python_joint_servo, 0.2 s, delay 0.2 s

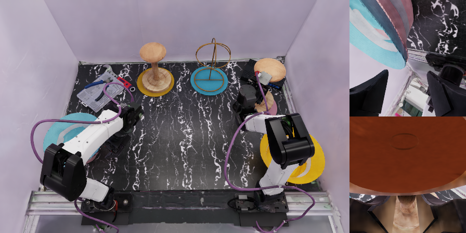R joints 12 102 46 54 55 2, 453 -347 163, 74 -68 -3, -68 -74 2, 31. L joints -26 83 63 -85 -32 -5, 172 317 147, 4 57 -82, -43 -73 -53, 64. Camera -156 16 958, 50 2 -86, 0 -100 -2
right.servo_j([0.210, 1.786, 0.800, 0.937, 0.958, 0.026])
right.gripper.move(0.031)
left.servo_j([-0.452, 1.455, 1.093, -1.475, -0.561, -0.080])
left.gripper.move(0.064)

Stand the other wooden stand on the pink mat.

right.servo_j([0.168, 1.929, 0.805, 1.066, 0.980, 0.047])
right.gripper.move(0.000)
